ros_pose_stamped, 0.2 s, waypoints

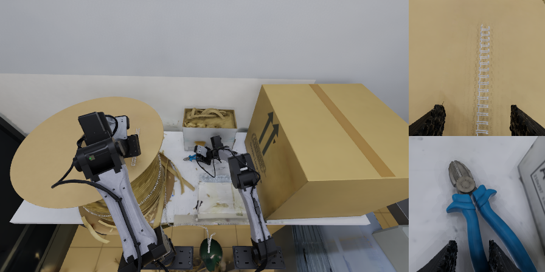R 530 75 20, 21 71 -67, 98 -17 13, 28. L 290 309 477, 69 10 -71, 18 -98 3, 53. Camera -72 57 959, 64 -2 -76, 0 -100 2
right_pose: {position: {x: 0.5296, y: 0.0753, z: 0.0203}, orientation: {x: -0.682, y: -0.607, z: -0.347, w: 0.215}}
right_gripper: {position: 0.0277}
left_pose: {position: {x: 0.2905, y: 0.3087, z: 0.4774}, orientation: {x: -0.921, y: -0.088, z: -0.378, w: 0.021}}
left_gripper: {position: 0.0533}

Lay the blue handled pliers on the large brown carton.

right_pose: {position: {x: 0.5345, y: 0.0764, z: 0.0109}, orientation: {x: -0.681, y: -0.609, z: -0.351, w: 0.204}}
right_gripper: {position: 0.0261}
left_pose: {position: {x: 0.2926, y: 0.3031, z: 0.5086}, orientation: {x: -0.897, y: -0.064, z: -0.436, w: 0.032}}
left_gripper: {position: 0.0538}
